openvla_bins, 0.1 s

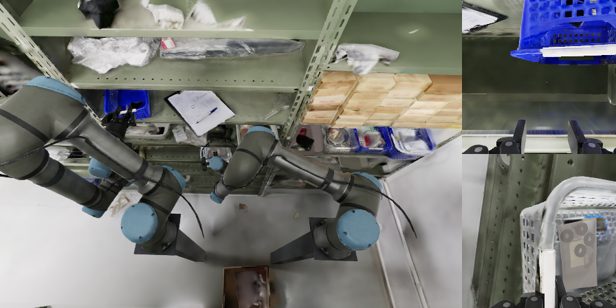R -98 48 1500, -8 -1 100, -15 -99 -3, 12. L -463 -197 970, 1 -82 58, -100 -1 1, 44. Camera 1442, -1 -48 -88

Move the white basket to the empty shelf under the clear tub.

128 129 129 128 128 128 1 128 128 128 128 128 128 128
